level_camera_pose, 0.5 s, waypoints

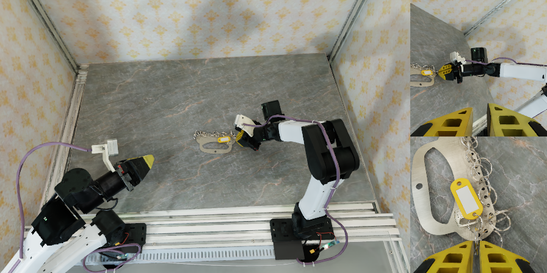R 111 948 508, -67 71 21, 31 1 95, 3. L -158 665 298, 74 14 65, 49 -79 -38, 11. Camera 975, -2 88 48, 100 2 0
R528737377433571521531501595003 L460666325574514565549421462011

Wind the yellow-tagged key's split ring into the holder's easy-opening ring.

R528737377433572520531502595000
